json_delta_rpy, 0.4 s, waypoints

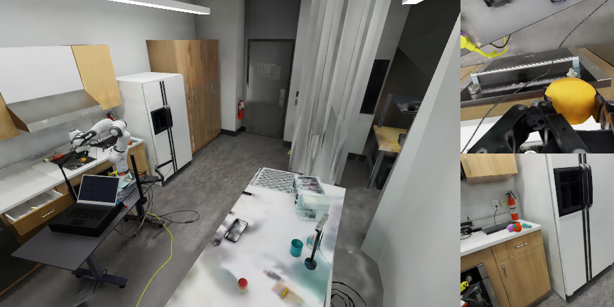R 371 102 381, 4 -2 -100, 39 92 0, 42. Camera -1600 1720 1543, 19 -86 -48, -98 -21 0

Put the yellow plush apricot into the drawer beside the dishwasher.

{"arm": {"position": {"x": 55.0, "y": 175.6, "z": -0.6}, "rotation": {"roll": 1.8, "pitch": 2.2, "yaw": -2.4}, "grip": 0.03}}
